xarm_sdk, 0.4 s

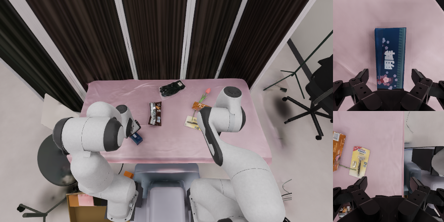R 327 -258 309, 0 0 -100, -100 -1 0, 85. L 386 255 41, 0 0 -100, -75 66 0, 85. Camera -91 -20 1162, 51 3 -86, 5 -100 0
right.set_servo_cartesian([327.1, -257.7, 308.8, 179.8, -0.3, -89.5])
right.set_gripper_position(850)
left.set_servo_cartesian([385.6, 254.9, 41.2, -179.9, 0.0, -131.6])
left.set_gripper_position(849)

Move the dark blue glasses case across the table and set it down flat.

left.set_servo_cartesian([383.3, 252.2, 26.2, -179.9, 0.0, -131.5])
left.set_gripper_position(450)
